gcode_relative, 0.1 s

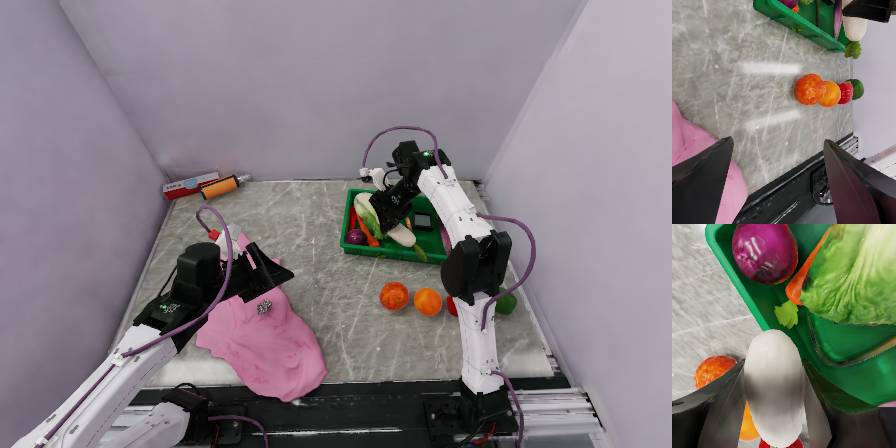R 452 -159 146, 13 42 -90, 77 -61 -18, 43. L 262 122 203, 64 -60 -48, -7 -66 75, 75. Camera -73 5 823, 62 -3 -79, -4 -100 1

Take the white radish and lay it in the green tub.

T1 G91 G1 X3.5 Y-7.9 Z-2.0 A-2.9 B-1.6 C2.4 S0.0
T2 G91 G1 X1.6 Y0.9 Z1.1 A-0.2 B-0.3 C0.4 S75.1
